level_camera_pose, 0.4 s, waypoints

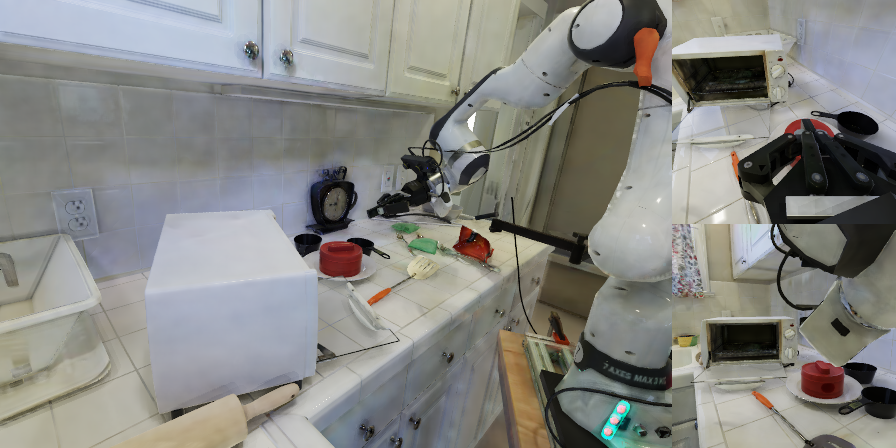R 111 240 877, -88 36 -31, -31 5 95, 0. Camera 417, 2 30 95, 100 -6 0
R528560469412536469469505595000

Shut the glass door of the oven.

R526581443440577477464500593000
